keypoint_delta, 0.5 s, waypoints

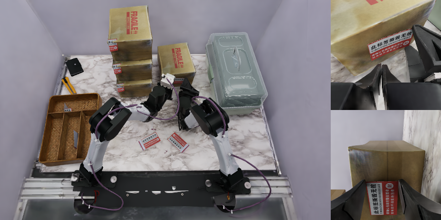R 122 909 630, 39 -1 92, 1 100 0, 52. L 37 901 605, 44 17 88, 90 -2 -44, 0. Camera 982, 1 89 46, 100 -1 0

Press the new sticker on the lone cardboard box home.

R500500500500506500500494500 L504502514495496504495495503
